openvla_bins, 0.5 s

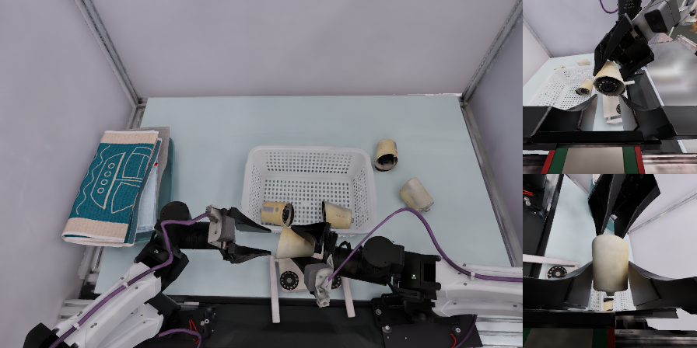R 73 153 786, -95 -14 29, 4 -95 -31, 64. L 8 145 784, 100 1 -4, -3 91 -42, 45. Camera 959, -6 -53 -84

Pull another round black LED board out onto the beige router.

128 128 128 128 128 128 64 139 129 131 126 132 130 129
